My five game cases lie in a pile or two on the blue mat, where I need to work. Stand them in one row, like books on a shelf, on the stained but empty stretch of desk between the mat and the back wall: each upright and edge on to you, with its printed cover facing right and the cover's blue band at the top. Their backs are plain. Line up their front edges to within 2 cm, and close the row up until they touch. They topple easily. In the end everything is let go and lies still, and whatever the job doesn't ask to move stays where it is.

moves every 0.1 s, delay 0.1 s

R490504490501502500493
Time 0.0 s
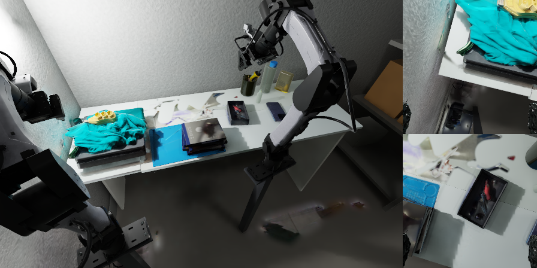C545 R544591432475587542587501549094 L389591349477588542588501548094

R481508479502503501493
R476509472504505501500
R477504472507509502492
R479502475509512503492
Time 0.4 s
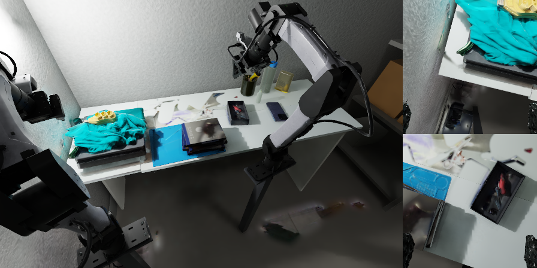C545 R537596424474588539586502551086 L389591349477588542588501548094

R480503480508513503495
R481505481508514503492
R480504482508515503492
R481504482508516504500
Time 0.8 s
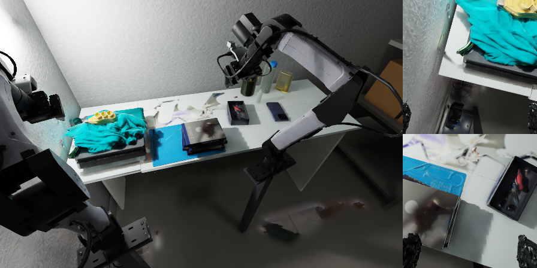C545 R528599413475587543587500549075 L389591349477588542588501548094

R482503482509517504492
R482504482509517504492
R482504483509516504500
R481507483508517504492
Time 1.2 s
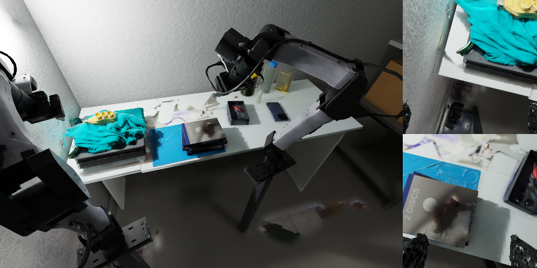C545 R519602403476585548589500545065 L389591349477588542588501548094

R482508483508517503492
R484508484508515502500
R493504492507514501500
R498502495507512500492
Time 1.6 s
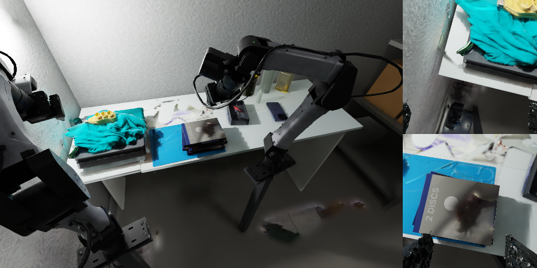C545 R509606394477582552592501538058 L389591349477588542588501548094

R499500496507511500492
R498500494507508499500
R499499496506507499500
R501496498506506499500
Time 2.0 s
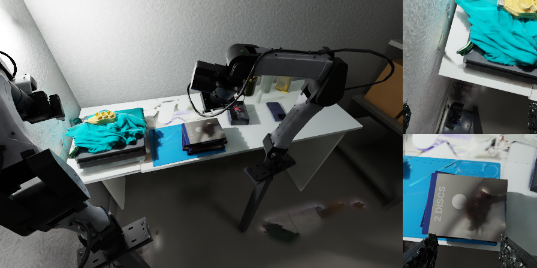C545 R506609390480581555595502532050 L389591349477588542588501548094

R502494500506505499500
R502493500506505499500
R502492500506504499500
R501492499506504499500
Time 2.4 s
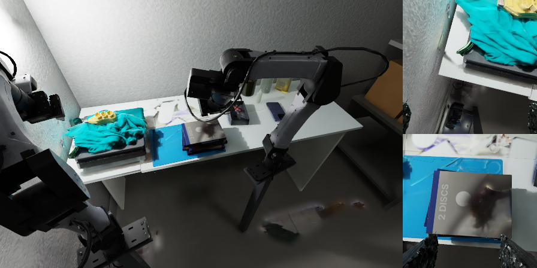C545 R504611388481580556596503528050 L389591349477588542588501548094

R502492500506503498500
R504491503506503498500
R506490505506502498500
R507489506506502498500
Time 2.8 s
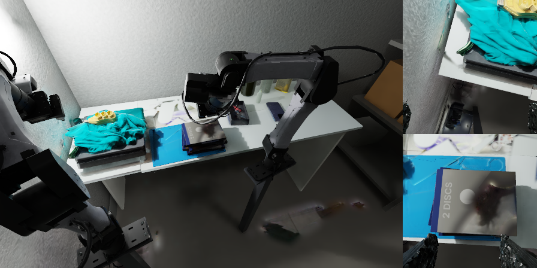C545 R502611386481580557596503527050 L389591349477588542588501548094

R507489505506501497500
R507490505506501497500
R507492505505501497500
R506496504503501497500
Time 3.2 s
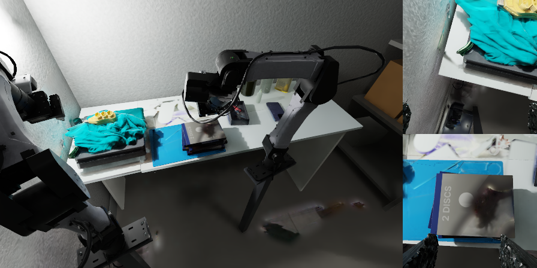C545 R503609387482578560597502526050 L389591349477588542588501548094

R504498502
hold
hold
hold
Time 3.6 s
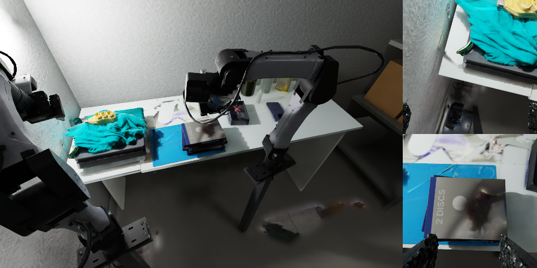C545 R504608388485577562597499525050 L389591349477588542588501548094

hold
hold
R496510510496500500500
R493520521492500499500
R489529530489499498500
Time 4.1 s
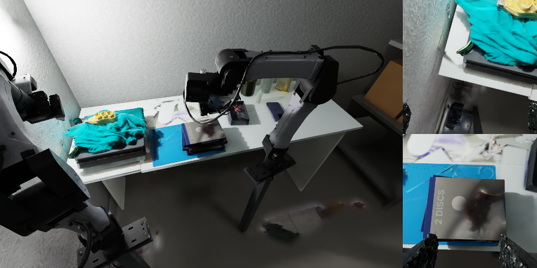C545 R505609389486578561597499524050 L389591349477588542588501548094

R489529522489497498500
R484531518487494499500
R481534519486494500500
R480539525484495499500
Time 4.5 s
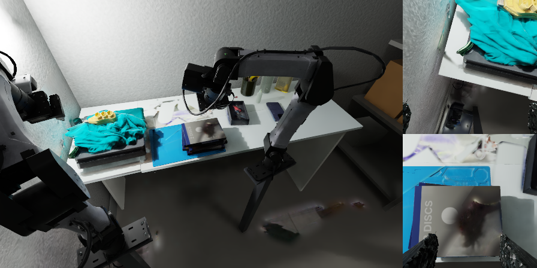C545 R504615399491583556598497521050 L389591349477588542588501548094

R482533519487495500500
R480533517486494502500
R480533519486494502500
R480537525484494502500
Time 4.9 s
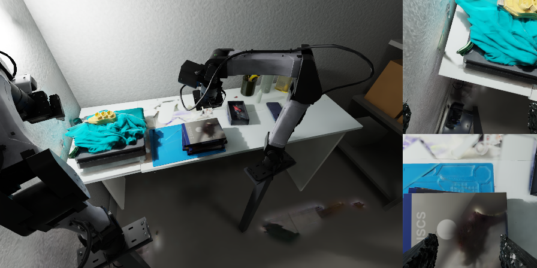C545 R502623408495588546598495521050 L389591349477588542588501548094

R482531520487495502500
R479528520487494504500
R477525522488494505500
R475525525487495506500
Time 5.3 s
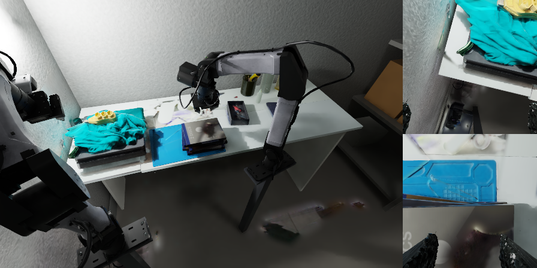C545 R501634415500594535597492521050 L389591349477588542588501548094

R478521524489496506500
R479518516491496507500
R481516510493495507500
R483516508495496507500
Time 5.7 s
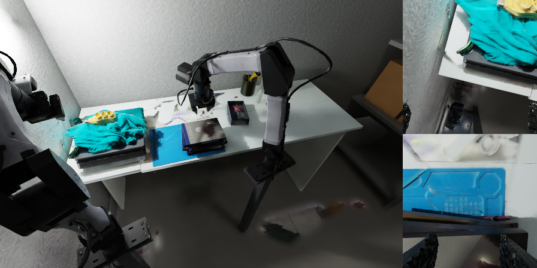C545 R498641422502596526597492522050 L389591349477588542588501548094

R484515508495497507500
R485513506497497507500
R487513504497498507500
R488512503498498507500
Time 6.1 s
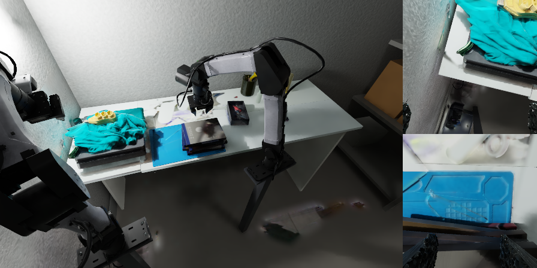C545 R497644424501597524597493523050 L389591349477588542588501548094

R491515501497498506500
R493518500496498505500
R495519499496498504500
R495517499496498504500
